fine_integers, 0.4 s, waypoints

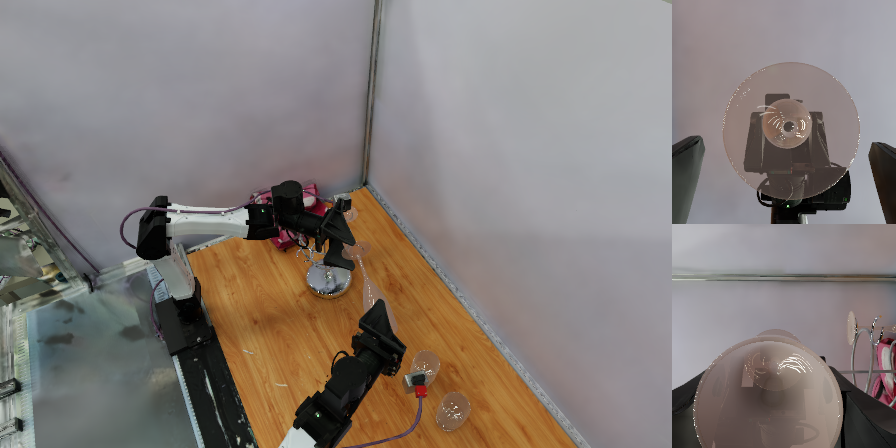R 371 -108 386, 90 44 -1, -1 0 -100, 55. L 395 59 388, 62 -79 -1, 0 -1 100, 91. Camera 88 -442 1174, 31 57 -76, 88 -47 0
37072,-10838,38577,-13951,8692,-8609,5472,39533,5928,38787,15164,5212,5245,9133

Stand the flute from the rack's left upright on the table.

36756,-10536,38320,-14117,8574,-8369,1433,39954,6030,38473,15189,5428,5296,9262
